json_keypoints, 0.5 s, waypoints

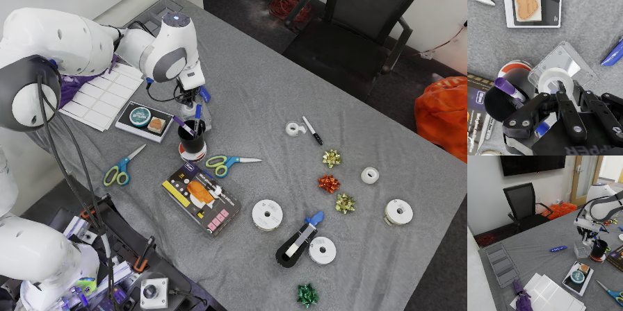R 609 98 149, -1 1 -100, 95 30 -1, 19. Camera 193 -443 1052, 35 29 -89, 64 -77 0
{"arm": {"points": [610.8, 97.7, 269.4, 591.0, 92.7, 149.6, 627.9, 104.2, 149.2]}}

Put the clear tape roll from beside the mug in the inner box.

{"arm": {"points": [616.0, 100.8, 229.0, 602.7, 94.6, 109.5, 622.0, 100.6, 108.7]}}
